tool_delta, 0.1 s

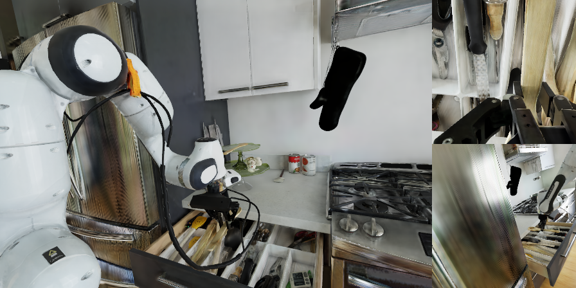R -4 435 735, 11 98 17, -92 3 40, 22. Camera 454, -1 17 99, 100 9 0

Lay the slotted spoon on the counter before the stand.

R509504472501501499478
